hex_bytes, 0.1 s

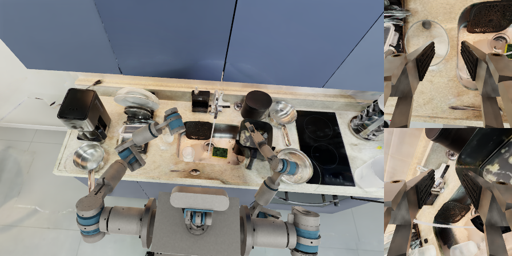R 326 1137 633, -11 56 82, 47 76 -46, 41. L -102 1169 645, -6 95 31, 100 8 -5, 39. Camera 1504, 1 88 48, 100 -1 0

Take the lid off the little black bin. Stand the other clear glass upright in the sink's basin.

8AC7FC85E8668D79478C1800800800800800800939
